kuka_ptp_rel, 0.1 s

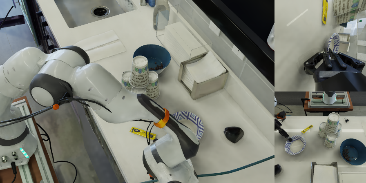R joints -36 41 -13 -94 68 103 -42, 579 -327 25, 52 65 -56, 38 42 83, 13. Camera 112 -854 1158, 29 57 -77, 90 -44 2

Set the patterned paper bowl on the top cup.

GRIP(13.9)
